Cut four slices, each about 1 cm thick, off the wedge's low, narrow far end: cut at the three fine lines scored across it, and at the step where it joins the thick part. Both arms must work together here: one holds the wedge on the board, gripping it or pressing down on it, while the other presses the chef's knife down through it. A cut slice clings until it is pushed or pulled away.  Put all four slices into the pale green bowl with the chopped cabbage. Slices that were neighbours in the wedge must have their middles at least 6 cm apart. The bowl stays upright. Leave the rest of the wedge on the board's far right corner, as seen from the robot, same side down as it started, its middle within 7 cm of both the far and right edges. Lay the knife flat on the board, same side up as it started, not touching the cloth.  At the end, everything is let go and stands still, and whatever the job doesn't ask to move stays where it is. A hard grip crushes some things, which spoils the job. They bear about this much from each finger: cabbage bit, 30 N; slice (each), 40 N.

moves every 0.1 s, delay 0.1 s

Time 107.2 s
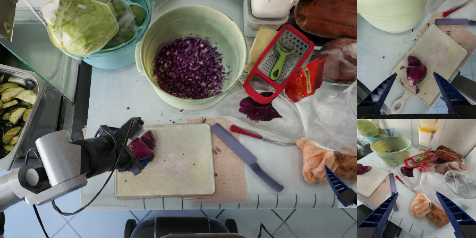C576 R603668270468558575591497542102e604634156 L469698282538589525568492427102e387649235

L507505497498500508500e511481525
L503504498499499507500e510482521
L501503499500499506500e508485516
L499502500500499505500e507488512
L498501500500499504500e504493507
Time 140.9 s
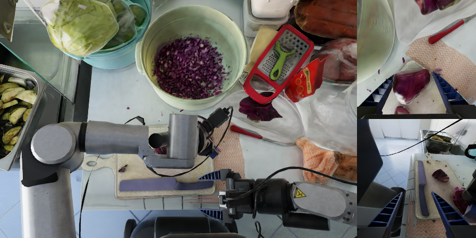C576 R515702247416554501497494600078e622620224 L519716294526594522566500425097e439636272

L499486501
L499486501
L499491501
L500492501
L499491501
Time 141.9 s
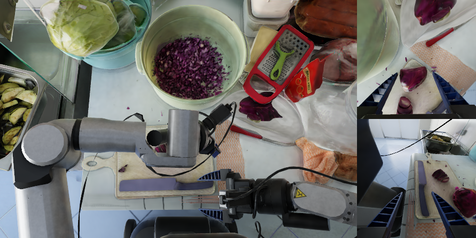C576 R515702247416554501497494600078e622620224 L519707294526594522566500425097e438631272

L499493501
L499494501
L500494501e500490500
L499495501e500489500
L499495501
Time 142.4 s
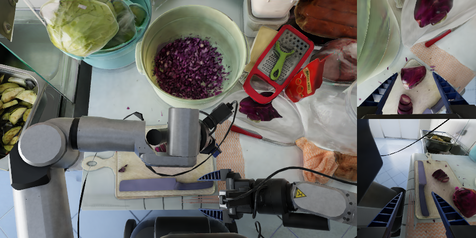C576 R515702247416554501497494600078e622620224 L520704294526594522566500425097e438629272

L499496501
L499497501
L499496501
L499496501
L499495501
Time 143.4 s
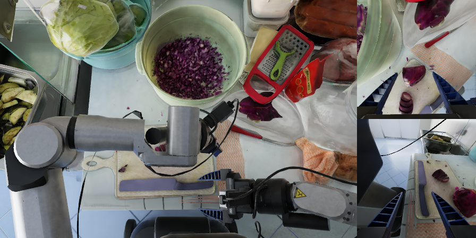C576 R515702247416554501497494600078e622620224 L519701294526594522566500425097e438626272

L499497502
hold
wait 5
L497500500499498499500e496502499
L488500502496494497500e484506498
L474500504492489494500e468513494
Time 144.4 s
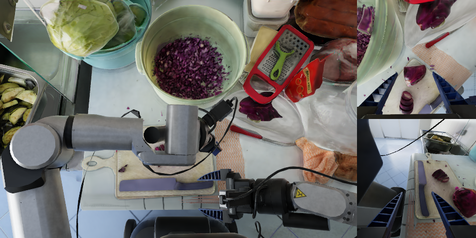C576 R515702247416554501497494600078e622620224 L518700294526594522568498427097e435625271

L458501506489484492500e453518488
L445502505487480491500e443521480
L432504503486477491500e438521471
L421505500487475493500e437518461
L412507494488474496500e439512452
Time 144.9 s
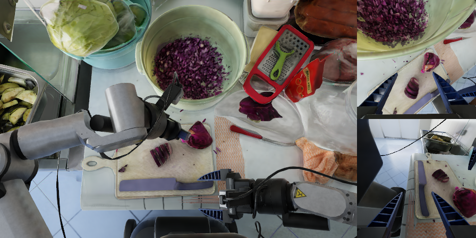C576 R515702247416554501497494600078e622620224 L492700298534593512586474456097e411632262

L410506487489474498500e445504446
L411505480490476500500e454496444
L418502475491480503500e464488446
L428500472493484505500e474483453
L442498474494487506500e482481461
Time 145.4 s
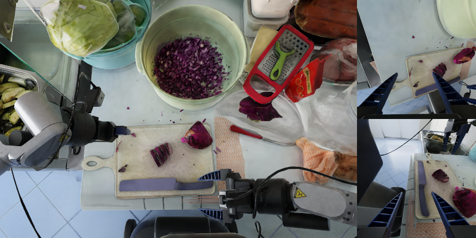C576 R515702247416554501497494600078e622620224 L448702291529595509596471499097e386632237

L458498478495491505500e490483472
L476498486497495503500e495490483
L491500493e498496493
L499500497
L500500499
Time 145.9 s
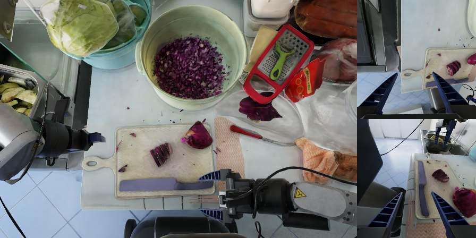C576 R515702247416554501497494600078e622620225 L433701284523597507597477512097e381626226

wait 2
R498500501e500502502
R492499503500497501500e498508509
R483499507501492502500e494515520
R476499510502488502500e488519531
R472500512502486500500e482520539
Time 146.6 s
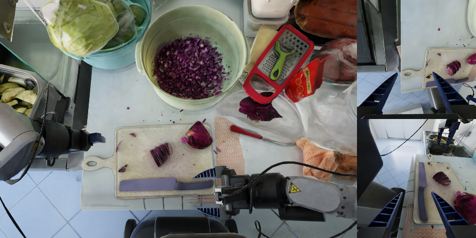C576 R511702249415553495490494599078e620624230 L433701284523597507597477512097e381626226

R469502514503484497500e474518546
R466504518505483494500e465513551
R466505521506483490500e456506553
R467506524508485487500e449498551
R468505527511487486500e445491545
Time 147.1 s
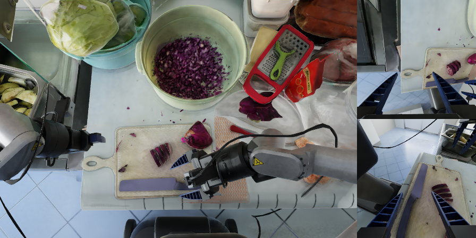C576 R496705258427564476463493593078e605630253 L433701284523597507597477512097e381626226

R470504528512489485500e444486538
R473501529512493485500e446483529
R477498526512496487500e453482520
R482497520510497491500e463485513
R488498512506498495500e477491507
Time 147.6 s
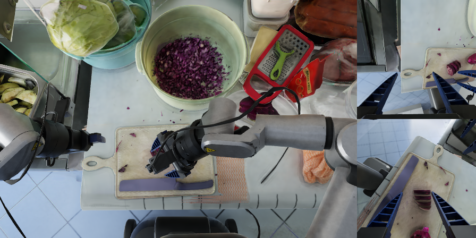C576 R484706272449584481450488586078e582624269 L433701284523597506597477512097e381626226

R495500505503499497500e490496503
hold
hold
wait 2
R497503499500501495500e485496503
R493509500500504482500e452486508
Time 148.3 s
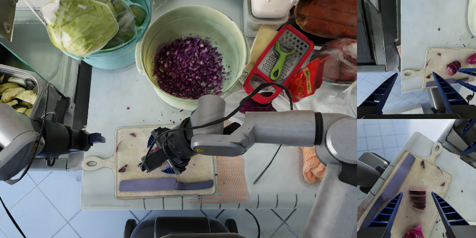C576 R483706274454587484448488585078e574621271 L433701284523597506597477512097e381626226

R492511503504507472500e426478505
R493506505507506477500e436480499
R497502504505502490500e470490498
R500501503501500497500
hold
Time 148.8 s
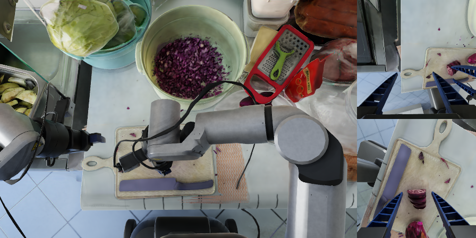C576 R480710275481598491454500589078e553615273 L433701284523597506597477512097e381626226

hold
hold
hold
R500505498
R501510497500499500500
R502514497
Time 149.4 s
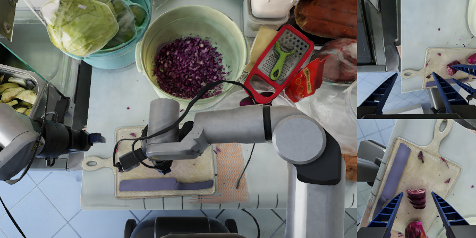C576 R480711275482598491454500589078e552615273 L433701284523597506597477512097e381626226

R502514498
R501509498
R500508500500500500496
R500509501
R501510500
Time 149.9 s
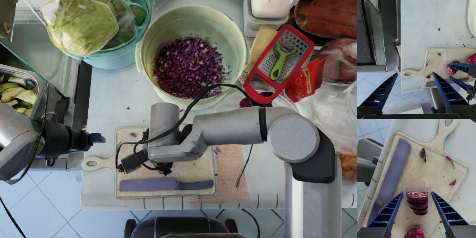C576 R480716275482598490453500588076e551618274 L433701284523597506597477512097e381626226

R501507500500500500472
R500504500500500500472
R500501500500500500485
R501500500500500500488
R499497499500501500488
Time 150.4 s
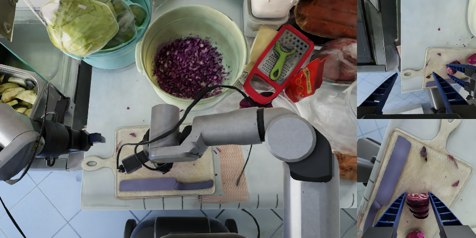C576 R480718275482598490453500588060e551619274 L433701284523597506597477512097e381626226

R497493498500501500488
R496489498
R496487498
R497487499
R498486500
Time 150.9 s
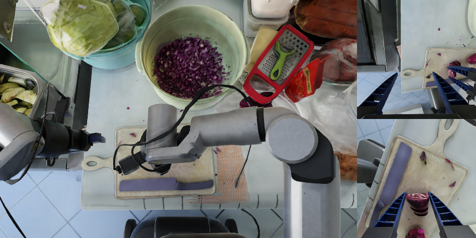C576 R479714273482598490454500589060e550617274 L433701284523597506597477512097e381626226

R500491501
R500497501
hold
hold
R495487520502505503490e505496500
R484453568508520511490e517485498
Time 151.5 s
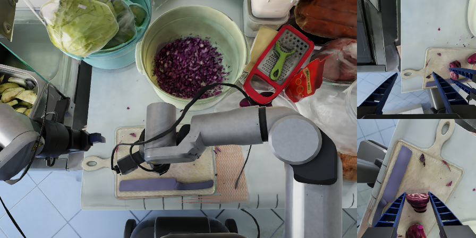C576 R478710274481598491455499589060e552615273 L433701284523597506597477512097e381626226

R482407621514535521490e530473495
R490430587511524516490e522480496
R504415587511526518490e524480493
R516395595510531522490e527478491
R516419571509521516490e520483492
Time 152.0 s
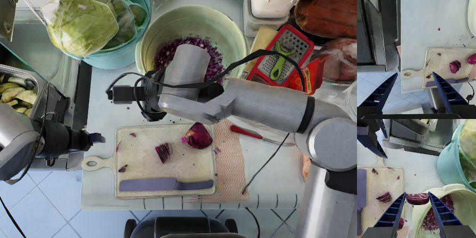C576 R476673319457587523504476597060e561606271 L433701284523597506597477512097e381626226

R512456533504511509490e511492496
R506481514501505504490e505497498
R505489510501503502490
hold
hold
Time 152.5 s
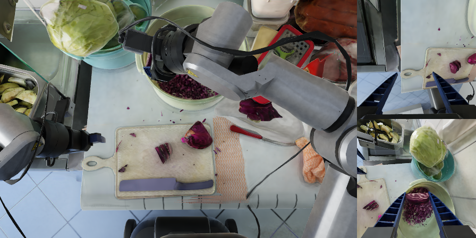C576 R481655334452580536522471593060e566603269 L433701284523597506597477512097e381626226

hold
R521535514494510496490e498511505
R572612535483531487490e492538513
R564598527485525488490e495534511
R587615514484529484490e494543510
R583599509488529485490e493540507
R561571499491516488490e497529504
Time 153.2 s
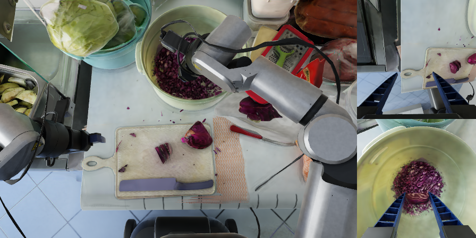C576 R512698344483593532558484580060e564615273 L433701284523597506597477512097e381626226

R511515499498503497490
R498500500
hold
hold
hold
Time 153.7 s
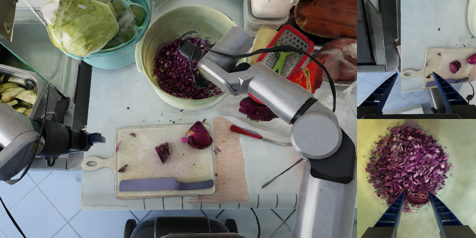C576 R521708343492596528563484576060e563621274 L433701284523597506597477512097e381626226

R500499500500500500519
R500499500500500500519
R500498500500500500513
R500497500
R500498500
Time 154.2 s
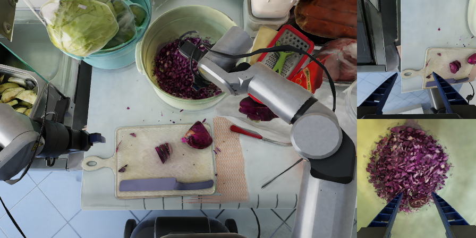C576 R521708343492596528563483576077e563621274 L433701284523597506597477512097e381626226

hold
hold
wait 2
R488482497500498504500e504491499
R460438485500490513500e513471494
R433383467502480521500e522449487
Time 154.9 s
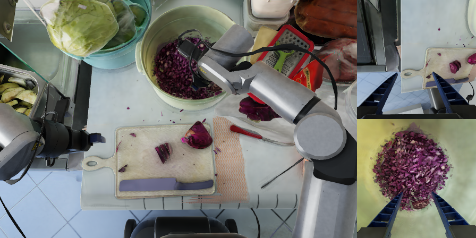C576 R517702341486595526562487578077e565618273 L433701284523597506597477512097e381626226

R427352446505473523500e527439478
R458406463505482513500e516463485
R473424460506484509500e515471484
R480440456504484507500e514477485
R485456476505491505500e508484490
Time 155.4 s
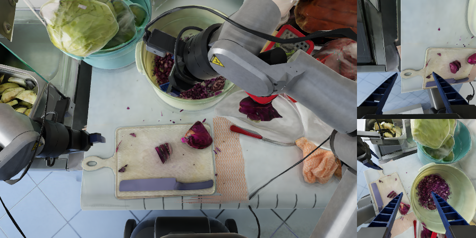C576 R492652320453586521533496594077e574599266 L433701284523597506597477512097e381626226

R499493495
hold
hold
hold
R497522495500494496500e496506504
R489576475500480487500e484520514
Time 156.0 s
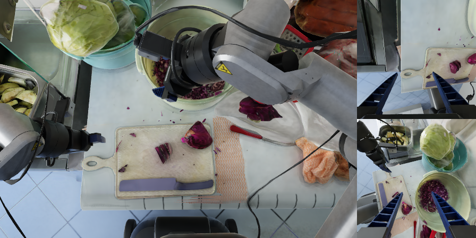C576 R489646316450584520527493596077e574596264 L433701284523597506597477512097e381626226

R484634441499464478500e470538523
R490597450497475485500e479528516
R496594433494470487500e477532513
R498600418496461489500e473539513
R503589415492467490500e476537510
